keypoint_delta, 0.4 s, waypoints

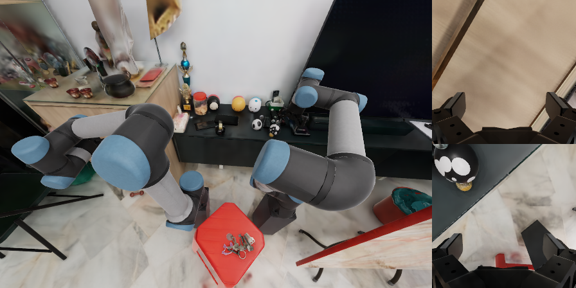R 420 521 630, 1 100 2, 70 1 -72, 85. L -556 467 530, 1 -1 100, -54 -84 0, 85. Camera 1277, 1 73 68, 100 -1 0

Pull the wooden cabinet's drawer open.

R500500500 L460564529464463471363495497
